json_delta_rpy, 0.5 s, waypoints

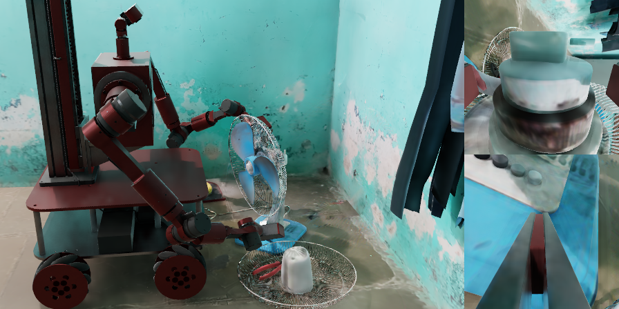R 527 -36 47, 46 65 -61, 89 -35 29, 0. L 562 105 359, 36 -84 -41, 7 -41 91, 92. Camera 133 -1769 1051, 13 93 -34, 99 -14 0

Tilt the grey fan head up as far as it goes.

{"right": {"position": {"x": 0.4, "y": 2.5, "z": -3.2}, "rotation": {"roll": 0.2, "pitch": 0.1, "yaw": -0.1}}, "left": {"position": {"x": 3.7, "y": -8.5, "z": -4.0}, "rotation": {"roll": 0.0, "pitch": -0.4, "yaw": -0.1}}}
